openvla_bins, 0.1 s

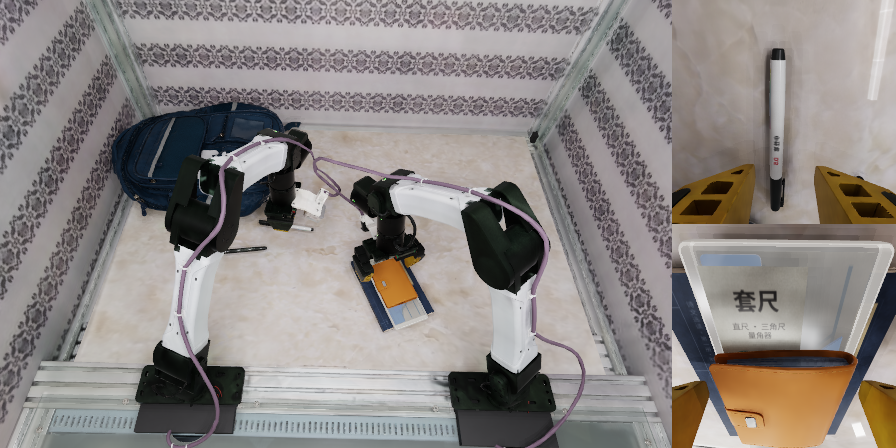R 118 103 939, 5 69 72, 93 -29 22, 92. L -124 -11 1007, -4 58 81, -14 80 -58, 33. Camera 870, 3 -56 -83

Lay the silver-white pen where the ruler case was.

130 124 120 127 129 127 255 127 131 130 126 128 129 88
